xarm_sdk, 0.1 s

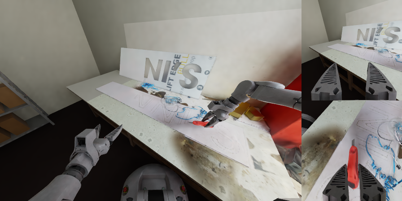R 449 -395 87, 7 27 -96, 99 -10 5, 45. L 349 260 205, 93 0 -36, -1 -100 -2, 119. Base. Camera 53 28 628, 79 -1 -62, -1 -100 0
right.set_servo_cartesian([448.8, -394.7, 86.8, 177.1, -15.7, 85.0])
right.set_gripper_position(318)
left.set_servo_cartesian([349.0, 260.1, 205.2, -177.3, -69.0, -3.2])
left.set_gripper_position(840)
base.move(0.0, 0.0, 0.0)

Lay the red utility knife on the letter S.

right.set_servo_cartesian([443.7, -403.2, 86.2, 177.1, -16.0, 79.3])
right.set_gripper_position(0)
left.set_servo_cartesian([349.1, 260.1, 205.1, -177.3, -69.0, -3.2])
base.move(-0.1, 0.0, 0.0)
